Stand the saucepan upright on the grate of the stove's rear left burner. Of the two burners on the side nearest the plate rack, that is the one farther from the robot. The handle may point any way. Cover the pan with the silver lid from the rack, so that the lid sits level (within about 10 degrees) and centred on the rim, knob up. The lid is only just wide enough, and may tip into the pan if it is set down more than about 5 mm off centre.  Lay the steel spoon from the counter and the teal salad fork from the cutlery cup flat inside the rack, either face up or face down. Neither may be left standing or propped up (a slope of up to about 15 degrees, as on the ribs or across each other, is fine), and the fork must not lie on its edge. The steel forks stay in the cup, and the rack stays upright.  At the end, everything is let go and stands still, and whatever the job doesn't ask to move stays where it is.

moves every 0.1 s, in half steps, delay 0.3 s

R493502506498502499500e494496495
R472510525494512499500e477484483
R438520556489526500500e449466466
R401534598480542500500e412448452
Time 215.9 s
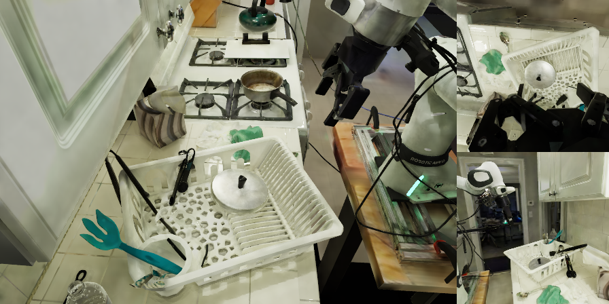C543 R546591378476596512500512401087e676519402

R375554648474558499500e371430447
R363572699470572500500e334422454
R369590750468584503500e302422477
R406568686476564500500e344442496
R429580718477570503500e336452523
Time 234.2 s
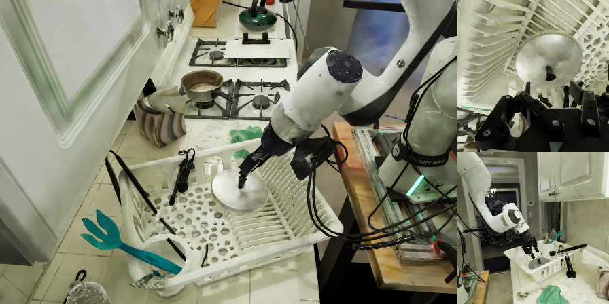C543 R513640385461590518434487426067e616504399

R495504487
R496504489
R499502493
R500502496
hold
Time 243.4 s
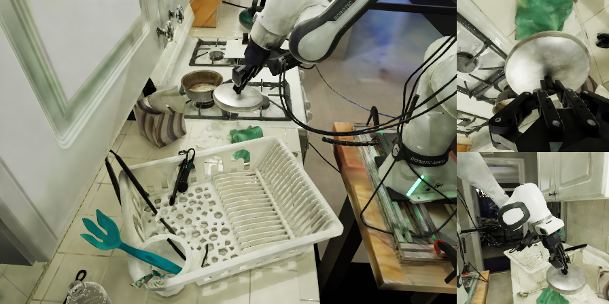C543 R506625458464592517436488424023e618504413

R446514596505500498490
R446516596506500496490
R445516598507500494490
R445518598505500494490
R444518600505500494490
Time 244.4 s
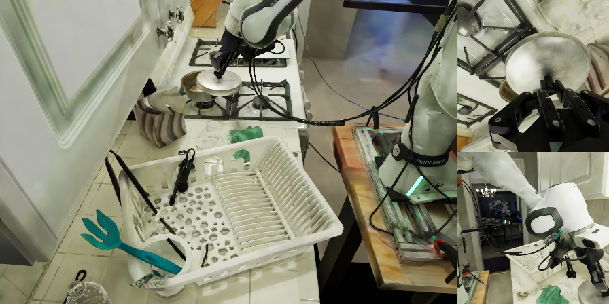C543 R489629489467592521435493424023e594512421

R440520596504500495490
R443520593
R448520586502500495490
R456518574
R463522562
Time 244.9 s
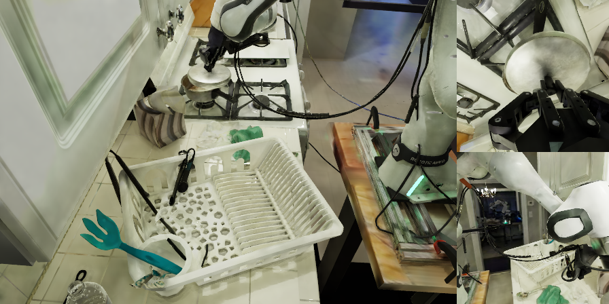C543 R480631503470593523435497424023e583520426

R471524551
R478526540
R485524535501500498490
R490522526
R495520522
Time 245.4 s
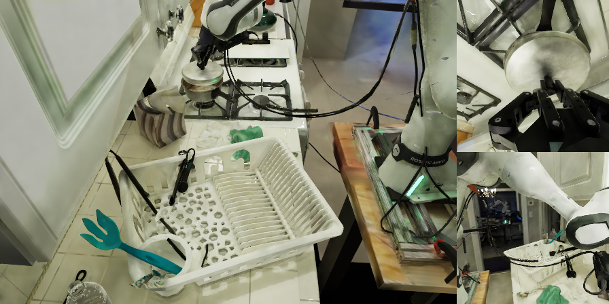C543 R474635512472593523435499424023e577527431

R498520519
R498520519
R498518519
R498512519
R498506519
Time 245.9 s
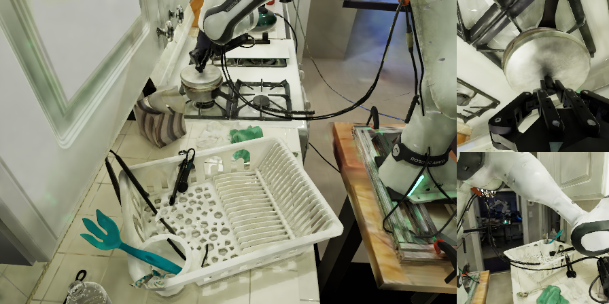C543 R473639513473593523435500424023e574530433

R498502519
R499500517
R500502515
R501502512
R499502506
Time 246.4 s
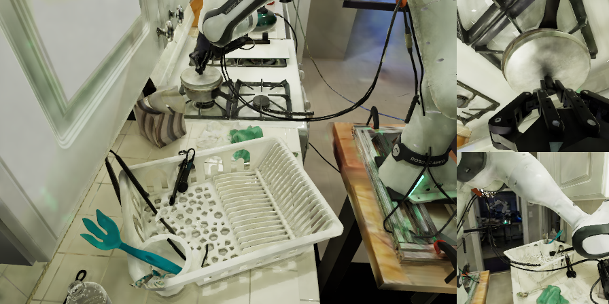C543 R473640514473593523435500424023e573531433

hold
hold
hold
hold
hold
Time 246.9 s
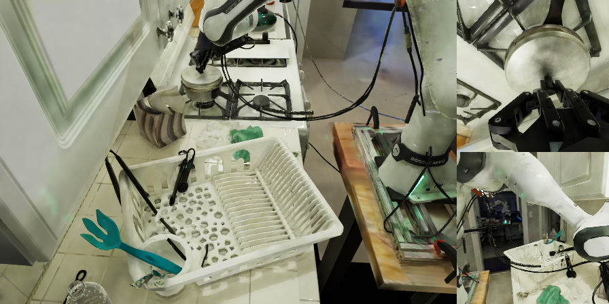C543 R473640515472593523435499424023e573531435

hold
R504504502
R505510502499500502490
R507512503
R508514501
R507514499
R506512496
R507512494
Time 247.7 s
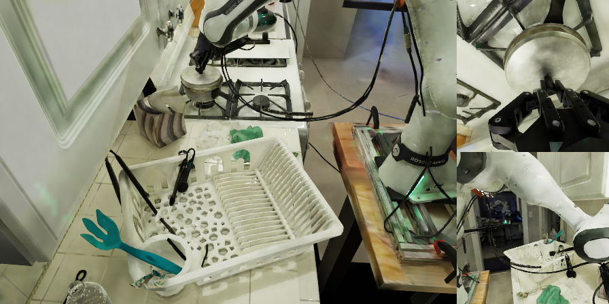C543 R473642516472593524435499424023e573532435

R507514494
R507514494
R507512494
R507512494
R507512494
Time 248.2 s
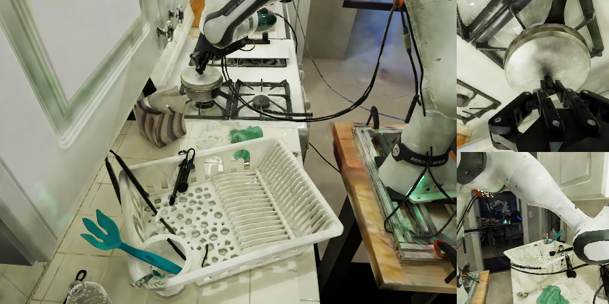C543 R473642516471593524435499424023e573532435

R508512492
R508512492
R509512495
R509510495
R507510494
R507510494
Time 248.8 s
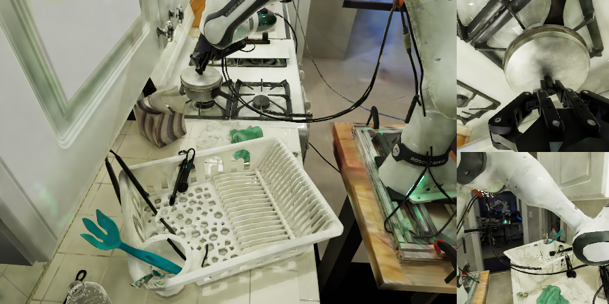C543 R473642516470593524435499424023e573532436

R507510494
R507508494
R507508494
R507508494
R507508494
R507508494
R507508494
R507508494497502497516
R507508494497502497516
R507508494497502497516
R503502497498500499510
R498492499
R496486500
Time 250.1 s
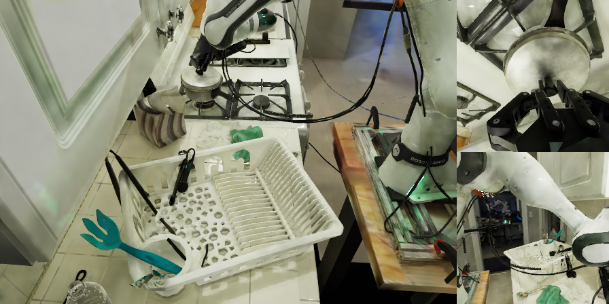C543 R474645516472593523435499424037e573532436

R495484502
R495484502
R497486501
R500492500
hold
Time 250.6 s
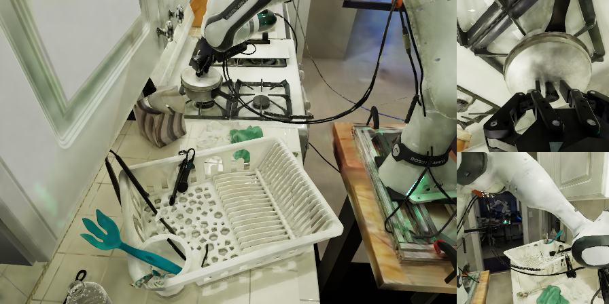C543 R474644516471593523435498424038e573533436

R503502497
R510480491499500497516
R518456484499500497516
R535438470499496497514
R553428454500490496505
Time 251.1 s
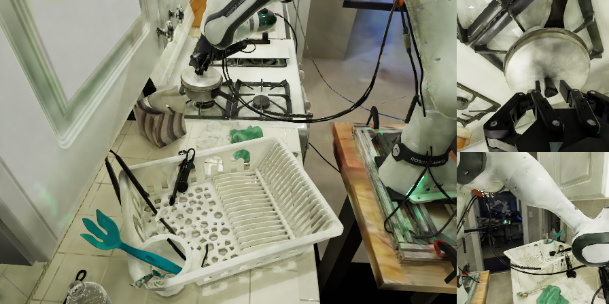C543 R473643516471593523435498424040e574531435

R572446438499484493500
R582466425499478488500
R587488418499474488500
R587504418501472487500
R588512421501472487500
